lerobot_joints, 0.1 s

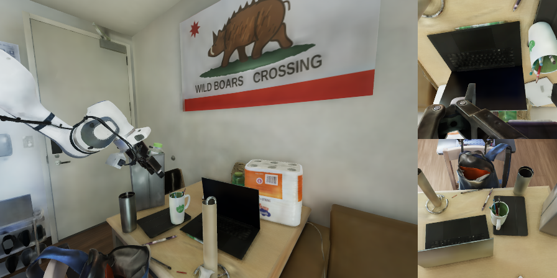R joints -14 -8 13 -139 -20 163 20, 599 -7 343, 54 -12 -84, 12 99 -7, 88. Camera 230 -623 568, 74 66 -11, 66 -75 -2
{"j1.pos": -13.8, "j2.pos": -7.9, "j3.pos": 13.1, "j4.pos": -138.7, "j5.pos": -19.7, "j6.pos": 163.1, "j7.pos": 20.2, "grip.pos": 99}

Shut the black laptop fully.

{"j1.pos": -15.6, "j2.pos": -0.1, "j3.pos": 12.7, "j4.pos": -132.4, "j5.pos": -24.7, "j6.pos": 168.2, "j7.pos": 21.5, "grip.pos": 55}
